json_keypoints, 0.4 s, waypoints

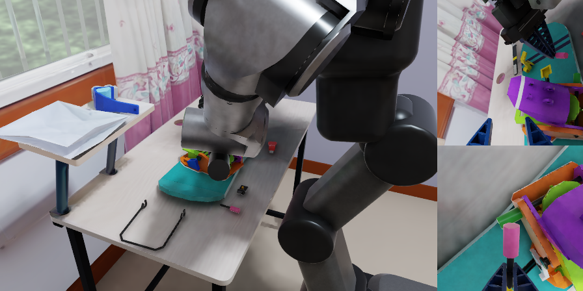R 260 -93 117, 5 24 -97, 62 76 22, 5. L 235 120 250, 37 -88 -29, -72 -7 -69, 27. Camera -64 816 601, 35 -79 -50, -91 -41 0
{"right": {"points": [254.3, -121.5, 233.7, 252.6, -102.2, 114.6, 267.9, -83.4, 120.0]}, "left": {"points": [191.0, 225.5, 285.6, 218.4, 118.0, 234.4, 252.2, 121.4, 266.5]}}

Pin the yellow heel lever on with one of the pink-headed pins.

{"right": {"points": [286.0, -103.4, 292.8, 297.5, -51.8, 184.6, 316.5, -48.7, 190.0]}, "left": {"points": [220.0, 174.8, 297.5, 256.6, 69.2, 248.3, 262.6, 60.5, 292.6]}}
